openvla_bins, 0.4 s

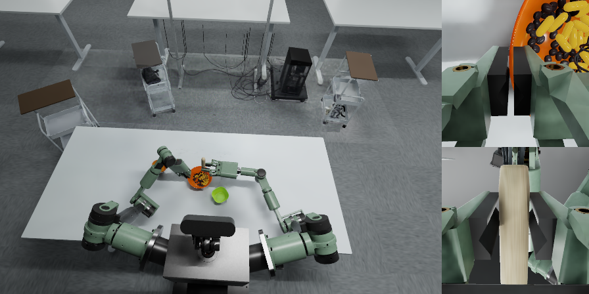R -97 117 1357, -99 -10 9, -14 82 -55, 21. L -211 184 1470, 27 49 83, 96 -11 -25, 3. Camera 1391, 2 -55 -83

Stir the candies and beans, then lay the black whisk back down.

130 116 108 128 128 128 0 128 128 128 128 128 128 0
